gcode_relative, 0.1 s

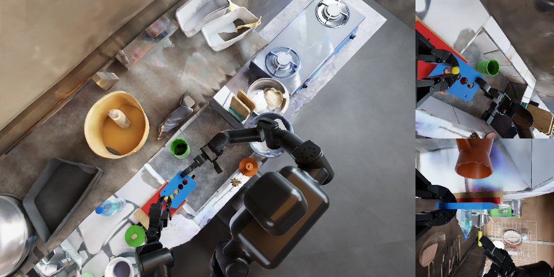R 372 160 172, 11 99 0, 0 0 100, 12. L 335 293 295, 37 -52 -77, -82 -58 0, 16. Camera 245 97 1472, 13 -13 -98, -71 -70 0

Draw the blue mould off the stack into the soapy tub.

T1 G91 G1 X0.3 Y-6.0 Z0.5 A0.2 B0.0 C0.4 S0.0
T2 G91 G1 X0.0 Y0.0 Z0.0 A0.0 B0.0 C0.0 S0.0
